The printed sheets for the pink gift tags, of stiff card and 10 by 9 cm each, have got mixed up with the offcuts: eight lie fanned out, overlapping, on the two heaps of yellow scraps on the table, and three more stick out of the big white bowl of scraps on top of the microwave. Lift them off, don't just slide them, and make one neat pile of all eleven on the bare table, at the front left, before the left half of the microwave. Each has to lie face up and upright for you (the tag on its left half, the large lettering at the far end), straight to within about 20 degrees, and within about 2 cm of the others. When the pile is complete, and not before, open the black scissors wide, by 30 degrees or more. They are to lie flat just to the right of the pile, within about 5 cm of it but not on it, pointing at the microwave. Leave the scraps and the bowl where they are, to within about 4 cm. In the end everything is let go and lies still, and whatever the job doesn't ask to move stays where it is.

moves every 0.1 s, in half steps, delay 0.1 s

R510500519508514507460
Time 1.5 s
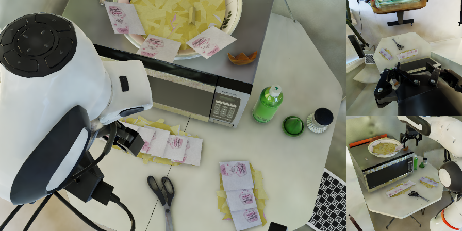C570 R468663300499600507414496552088e418623191

R517498538515526510460
R525500551520532514460
R522500548517532514460
R519498548515532516470
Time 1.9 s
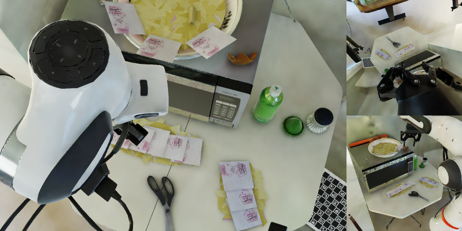C570 R471663308494598517426484566062e419623193

R521498547514530515480
R522502551515532513489
R522502551515532513500
R522504551515532513500
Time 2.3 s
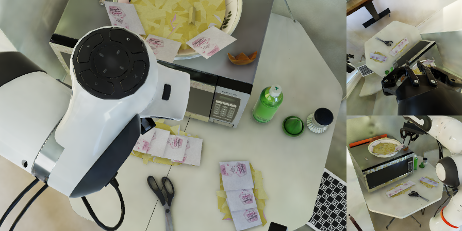C570 R476664318490595530446469578036e422624197

R524504549512534513500
R524506552512536510500
R524506552511536509500
R524508555510536506500
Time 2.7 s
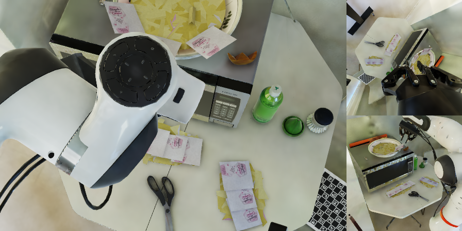C570 R481665328491591541471458586036e424625200

R525510553512536505500
R525510553511536502500
R525512551511536502500
R514506530506520500500
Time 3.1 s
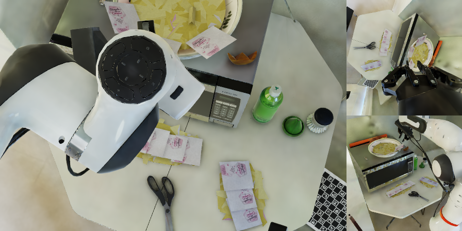C570 R487667339499587550496450587036e426626203

R513508527506518500500
R515504526507522501500
R517508533507522498500
R509510521503512500500
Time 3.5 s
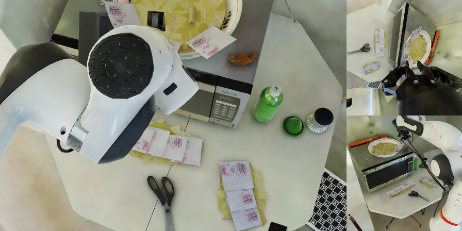C570 R490668345507584553509446584036e427626205

R510502513503510500500
R508498512504512501500
R508504518504512498500
R507506516504510498500
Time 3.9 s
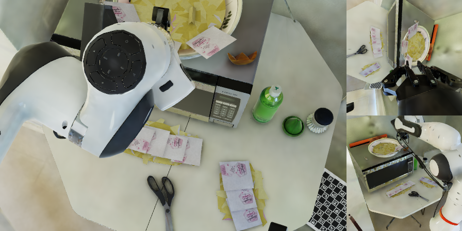C570 R492669348511583555516444581036e427627207

R507504514504510498500
R507502511503510500500
R505504512503510500500
R505502510503506500500
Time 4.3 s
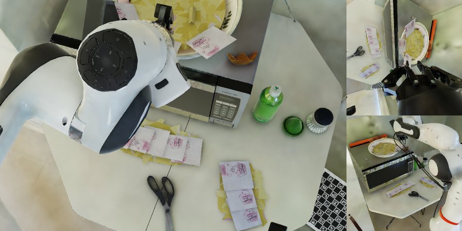C570 R493670351515582556522442579036e428627208

R502500504
hold
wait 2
R491518511
R482536521
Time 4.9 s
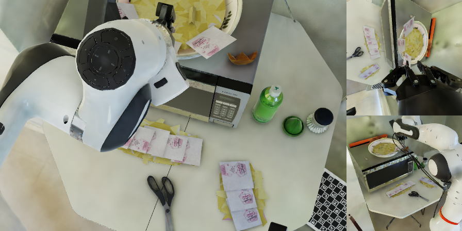C570 R493671352516581556523442578036e428628209

R478550531
R482550530
R483548523
R482548518502500501500
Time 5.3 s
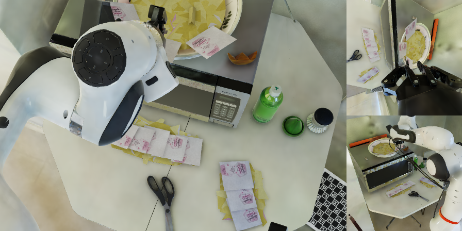C570 R489680357516581556523442578036e428629212

R481550516
R484552513
R486554504
R490556497
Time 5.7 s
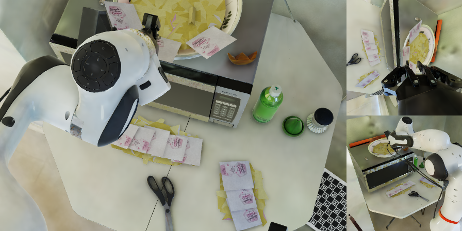C570 R485691360515581556523442578036e429630215

R497560503
R503566515
R506546518
R507534519
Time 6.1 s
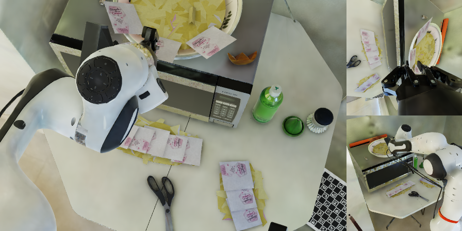C570 R484704361516581556523441578036e430631217

R506524521
R506528521
R507524519
R503506505500500500464
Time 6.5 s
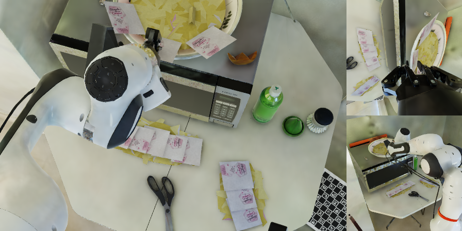C570 R485710364516581557523441578036e432634222

R500496500500500500464
R500492500499500502466
R502488504499500502476
R505478512500500500486
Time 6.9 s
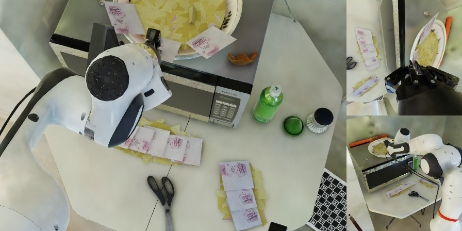C570 R486709365516581557523441577012e432634223

R505480515499500502492
R507466522496500502495
R508448525
R500422500
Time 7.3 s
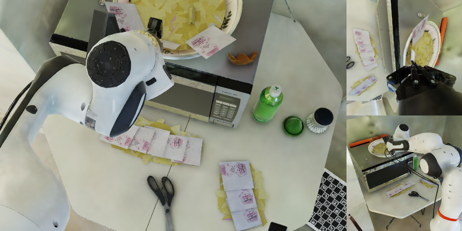C570 R487702369515581557524441577002e432635223

R492420467
R492454464
R496488486
R502514507
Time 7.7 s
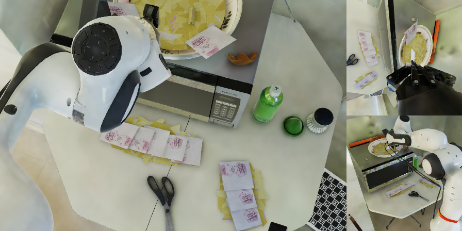C570 R486688365515581556524442578002e430632219

R503508508
R500494500
R498496499
hold
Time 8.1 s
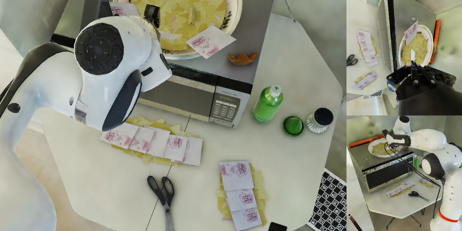C570 R486690366515581556524442578002e431632220

hold
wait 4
R492492475502498507498
R485484447502496513498
R477480425503494515498
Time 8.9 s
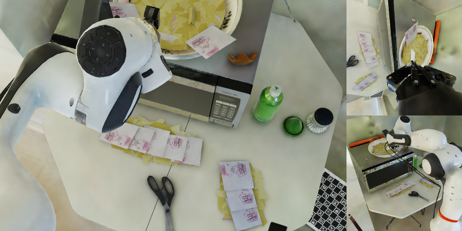C570 R485689364513581557525442577002e430632218

R474482425501496517498
R472494434501496517498
R475498434503494515498
R471500433501494514498
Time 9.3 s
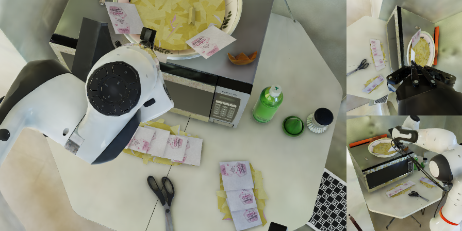C570 R481686350501581558529444577002e425627206

R468504433501496514498
R468512436501496514498
R467520437502496513498
R466526442501496511498
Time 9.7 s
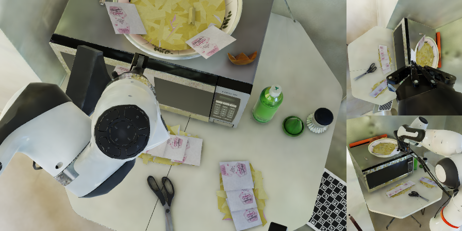C570 R475687337491580559533446578002e420624196

R463530445499496510498
R461536451499496510498
R461540453501498508498
R461544459499498507498
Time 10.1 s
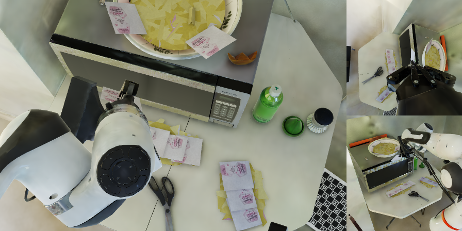C570 R467694327484579559535449578002e416623188

R463546463499498507498
R465548467498498506498
R466550469
R464552472499500502498
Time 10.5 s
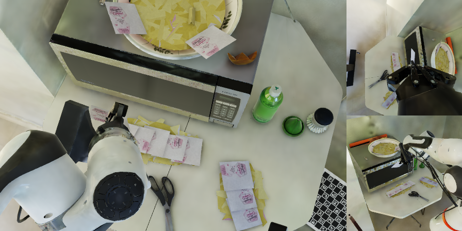C570 R460704320479579558536451580002e414623184

R462554473497500503498
R467556477
R470556480496500499498
R469560481
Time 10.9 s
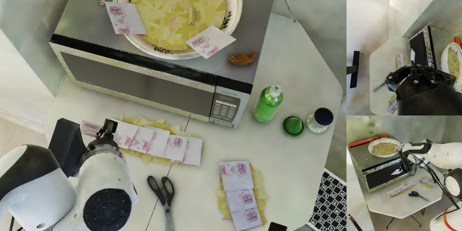C570 R453715315478580556537454581002e412623182

R467560483495500496498
R472560484494500495498
R474562488492502493498
R475562489494502495498
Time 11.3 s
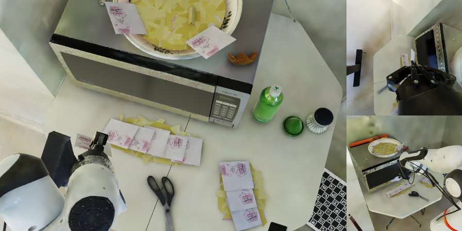C570 R447727311480582553535456582002e412623183

R475564489494502492498
R479564490492502491498
R480566493492504491498
R480568493492504491498
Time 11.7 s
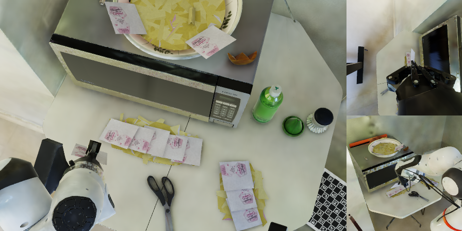C570 R443740309485586549534458584002e413623189

R482566493492502488498
R483564496492502488498
R485566495490504487498
R488568495490504487498
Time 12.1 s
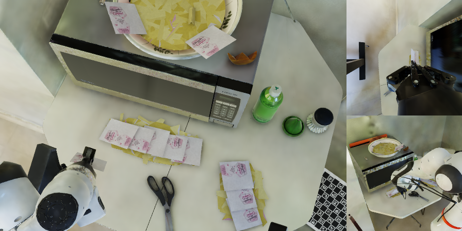C570 R439754308493590544533461586002e415624198

R488568495490504487498
R494548498493502489498
R497530500495502493498
R498518499497502495498
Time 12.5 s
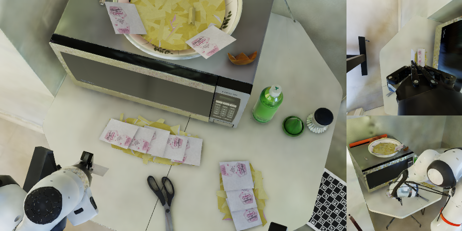C570 R437766307501592539531463587002e418627209

R498520499497500495498
R497526497497500495498
R498526499497502495498
R497528500495502493498
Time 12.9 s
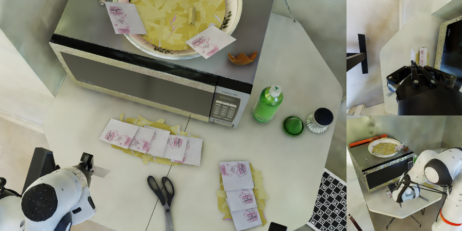C570 R437771306504593537530464588002e419628213

R496532502495502493498
R500536503495502493498
R504534501497502492498
R500540500497500495498
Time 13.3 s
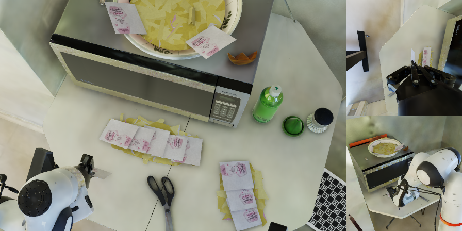C570 R437777306509594533530466589002e416631220

R496546502
R504538501
R503524503
R489510491502500501514
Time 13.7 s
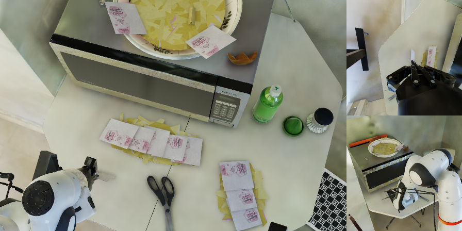C570 R438785306511594532529466589002e414635227

R487506481500500500511
R489524464500500500520
R484538457500500500510
R487556466502502501517
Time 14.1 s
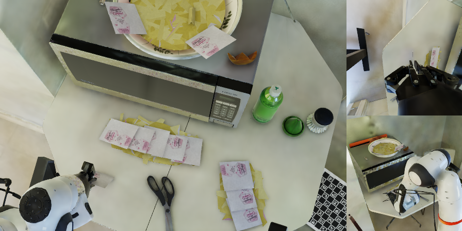C570 R435788302511594532529466590019e414636229

R493564481502500501508
R494560498502500501513
R500552503500500500505
R492522493500500500505
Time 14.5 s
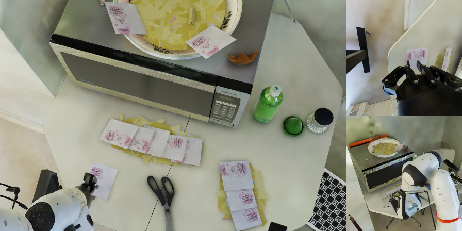C570 R435800298511594532529466589034e416644239

R487498481
R500500500
R500500500
R507504511
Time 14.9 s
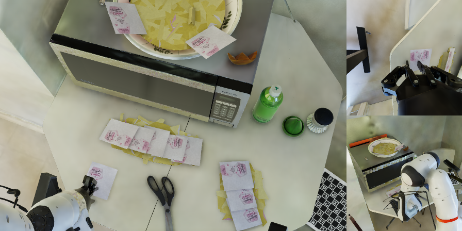C570 R434802297511594533529465589037e416645241

R497504495
R493500496
R496500499
hold
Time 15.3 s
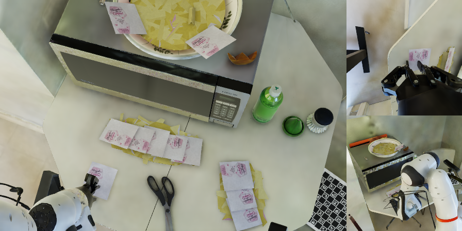C570 R435802297511594532529466589037e416645241

hold
R497490495
R495478490
R493446481
R492422475
R494408482491484498500
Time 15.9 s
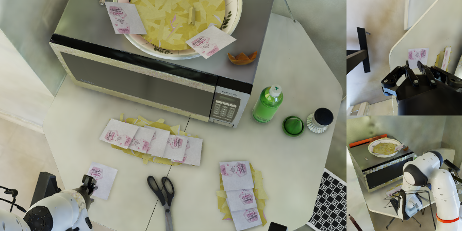C570 R434795295511594533529465589037e416641234

R497412492483470498500
R503416505480466502500
R503414508482464503500
R503416508485464503500
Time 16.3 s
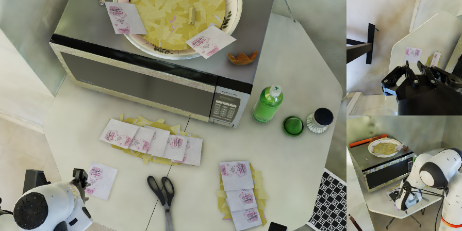C570 R433777295505597526509474596037e416628212

R506416508485464503500
R503416515485464505500
R502416520485464505500
R505416525489462507500
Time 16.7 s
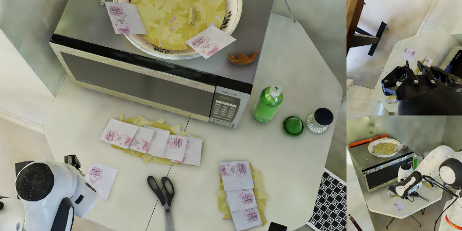C570 R434760297497599516484484597037e423624196

R503416527489462507500
R505418531492462506500
R504416535493462505500
R505418541496460505500
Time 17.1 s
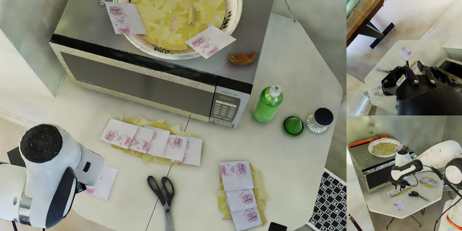C570 R435743304491599508457488590037e425624193

R508420543496460505500
R510424550499462502500
R510426553500462500500
R508434552504464498500
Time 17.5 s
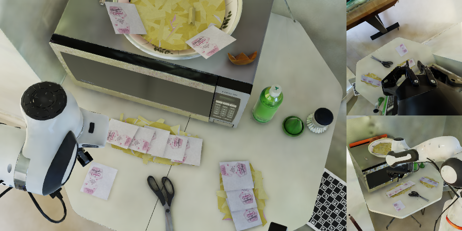C570 R437726313488599505434488574037e424624197

R510440550504466498500
R510450550504468495500
R508452552505470494500
R508454555507472492500
